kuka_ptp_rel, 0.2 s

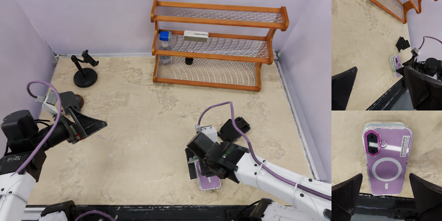R joints 47 76 41 -39 13 36, 166 -148 52, 33 4 -94, 17 -99 1, 91. L joints 12 53 37 -15 50 -30, 268 213 212, 68 -65 -35, -17 -60 78, 92. Camera -2 -17 802, 48 2 -88, 0 -100 -2

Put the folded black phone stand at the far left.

R: PTP_REL {A1 -0.09, A2 0.10, A3 -0.03, A4 0.15, A5 -0.02, A6 -0.09}
R: GRIP(92.0)
L: GRIP(91.5)
